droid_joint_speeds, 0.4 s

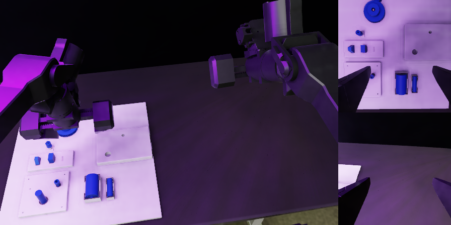R joints -1 69 74 -44 -1 -1, 349 -249 281, 78 2 -63, 2 -100 -1, 85. L joints -21 96 87 -66 -4 -18, 341 134 157, 27 -2 -96, -5 -100 1, 86. Camera -121 13 706, 65 -14 -75, -21 -98 0

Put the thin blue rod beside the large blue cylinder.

[0.00, 0.00, 0.00, 0.00, 0.00, 0.00, 0.01, 0.02, -0.02, -0.03, 0.06, 0.00, 0.02, 0.00]
